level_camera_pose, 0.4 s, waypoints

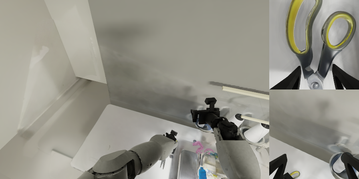R 354 622 447, -7 50 87, 100 0 8, 89. L 211 962 379, 13 97 22, 83 1 -55, 49. Base. Camera 975, -2 71 71, 100 2 0
R588656362493550587600500508089 L553740345513597522583501445049 B500500500

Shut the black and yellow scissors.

R588656362493549587600500508089 L554740343514597521583500445045
